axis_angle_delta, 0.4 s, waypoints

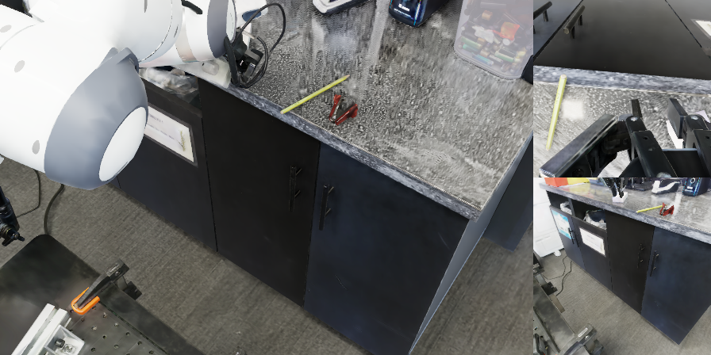R 737 213 56, 33 4 -94, -17 99 -1, 28. Camera 109 -378 822, 48 40 -78, 64 -77 0

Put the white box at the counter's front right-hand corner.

position: 5.8 6.8 2.2; rotation: 0.14 -0.23 0.96 19.8; gripper: 6.2
